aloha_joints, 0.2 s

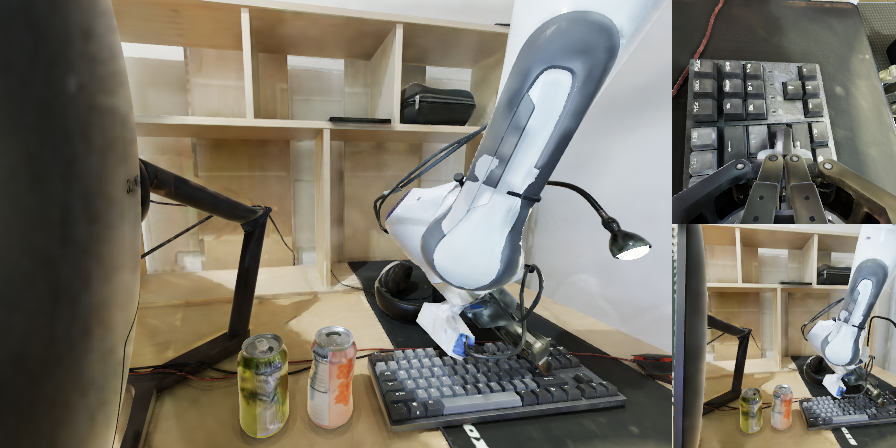R joints 30 31 -16 -123 -32 122 134, 464 -9 45, -22 -64 -73, -98 15 16, 0. Camera 126 381 338, 97 -16 -16, -16 -99 0
[0.530, 0.542, -0.275, -2.141, -0.566, 2.129, 2.333, 0.00]

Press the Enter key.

[0.541, 0.495, -0.282, -2.143, -0.583, 2.090, 2.315, 0.46]
